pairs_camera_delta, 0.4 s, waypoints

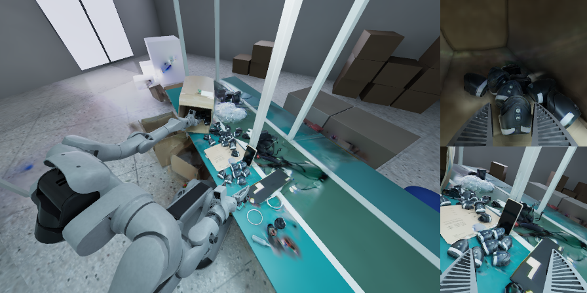R 84 204 748, 45 -31 84, 89 5 -46, 119. L -214 -257 1343, 18 -27 94, 94 32 -9, 67. Camera 871, 1 -68 -73

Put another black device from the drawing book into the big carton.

L: position x=-3 y=-1 z=+0 rotation rx=+0.0 ry=-0.2 rz=-0.1 grip=+3
